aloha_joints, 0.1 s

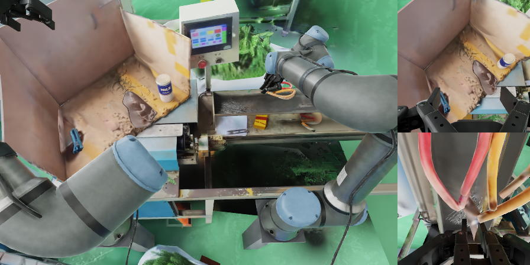R joints -89 -104 -104 -63 117 87, 543 -329 76, -3 46 -89, -100 -6 1, 18. L joints -45 -66 -78 -105 69 40, 390 396 511, 48 -3 -87, -1 -100 2, 87. Camera -175 -26 860, 53 0 -85, -2 -100 -2
[-0.794, -1.156, -1.356, -1.839, 1.212, 0.698, 0.99, -1.550, -1.817, -1.819, -1.094, 2.043, 1.518, 0.21]

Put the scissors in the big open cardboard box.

[-0.794, -1.156, -1.356, -1.839, 1.212, 0.698, 1.00, -1.465, -1.748, -1.846, -1.093, 2.043, 1.617, 0.00]
